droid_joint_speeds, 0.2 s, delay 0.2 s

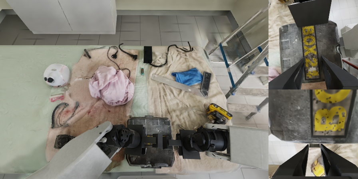R joints -71 -49 112 117 -41 -55 18, 370 -89 57, -2 16 -99, 100 -3 -3, 34. L joints 17 48 -47 -118 -9 39 62, 386 66 99, 1 -49 -87, -99 9 -6, 46. Camera 328 111 678, 46 -1 -89, 0 -100 1

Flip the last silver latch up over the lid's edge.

[0.00, -0.01, 0.00, 0.00, -0.05, 0.01, -0.04, 0.47, 0.01, -0.01, 0.00, 0.00, -0.02, 0.01, 0.02, 0.49]
